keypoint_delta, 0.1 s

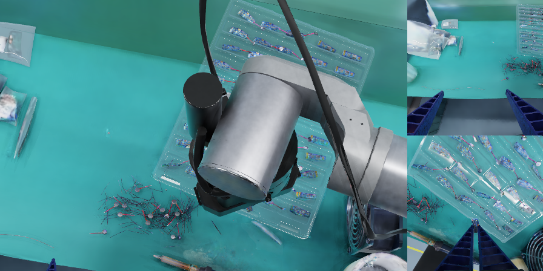R 58 840 162, 0 100 0, 94 0 34, 9. L -234 783 81, 12 61 79, 99 1 -16, 103. Camera 881, 0 96 29, 100 0 0

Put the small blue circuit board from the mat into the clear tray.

R511499511510500499492500500
